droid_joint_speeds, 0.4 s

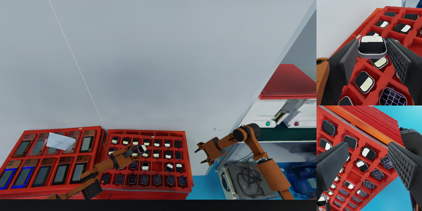R joints 122 -70 -114 -84 40 91 84, 431 -229 121, 18 25 -95, -85 -44 -28, 54. L joints -83 -74 141 -96 16 25 -4, 476 108 112, 62 -55 -56, -77 -56 -29, 40. Torso joints 390. Base. Camera 55 1 926, 69 0 -72, 0 -100 0

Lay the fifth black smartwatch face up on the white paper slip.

[0.00, 0.00, 0.00, 0.00, 0.00, 0.00, 0.00, 0.24, 0.00, -0.01, -0.71, 0.33, 0.32, -0.42, -0.59, 0.60, 0.000, 0.000, 0.000, 0.000]
